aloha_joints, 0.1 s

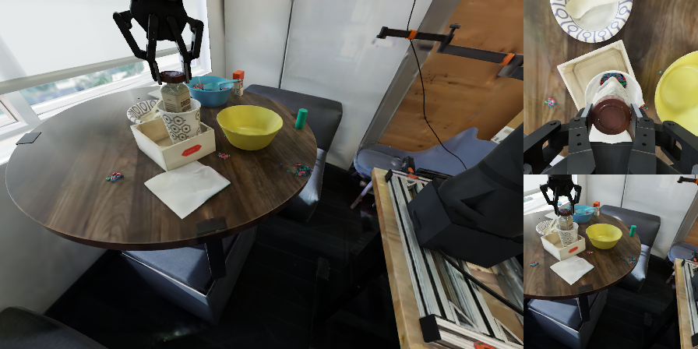R joints -183 -61 79 -108 -90 38, 684 96 178, 0 0 -100, -66 -75 0, 41. Camera 396 421 291, 19 -73 -66, -94 -33 10
[-3.198, -1.070, 1.380, -1.880, -1.568, 0.666, 0.49]

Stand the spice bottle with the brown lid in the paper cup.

[-3.202, -1.038, 1.440, -1.970, -1.567, 0.663, 0.02]
